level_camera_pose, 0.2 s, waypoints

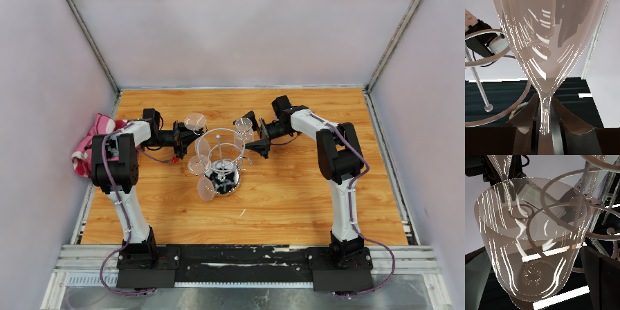R 13 775 536, -95 10 -29, 29 0 -96, 93. L -129 773 549, 100 8 5, -5 2 100, 9. Camera 968, -2 86 51, 100 2 0
R503694384405510471529500404093 L468693387600508505495502600009

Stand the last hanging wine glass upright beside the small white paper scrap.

R503698384405510470529494405093 L464692392599509507493500600000
